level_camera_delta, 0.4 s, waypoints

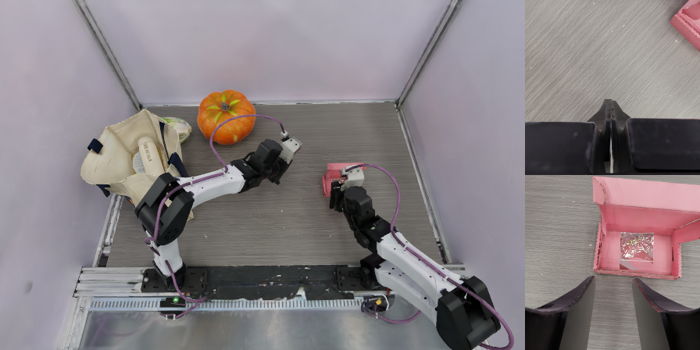R 240 865 432, -7 44 89, 99 -3 10, 40. L 51 855 511, 53 64 56, 71 4 -71, 0. Camera 962, -2 87 50, 100 2 0

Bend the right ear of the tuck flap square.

R476472520511515503501 L501499501501500500500
